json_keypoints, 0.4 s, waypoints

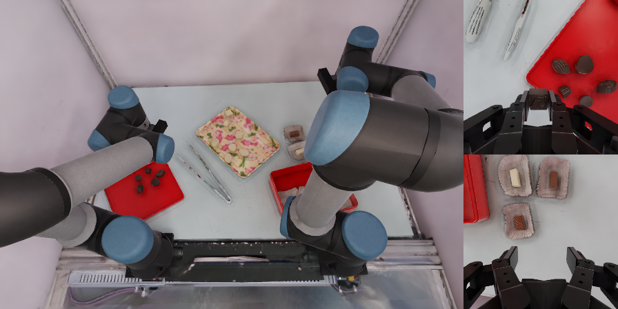R 461 -333 173, 0 0 -100, 98 19 0, 60. L 349 326 98, 1 0 -100, -93 37 -1, 22. Camera -189 2 960, 51 3 -86, -1 -100 -4
{"right": {"points": [461.5, -333.7, 292.7, 421.5, -340.9, 172.9, 500.3, -325.9, 172.5]}, "left": {"points": [348.5, 326.4, 218.0, 329.5, 334.3, 97.9, 368.9, 318.6, 98.2]}}

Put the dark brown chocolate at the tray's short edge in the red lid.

{"right": {"points": [461.6, -333.7, 292.7, 421.5, -340.9, 172.9, 500.4, -325.9, 172.5]}, "left": {"points": [264.0, 427.0, 200.0, 254.0, 429.8, 80.1, 273.3, 424.3, 80.0]}}
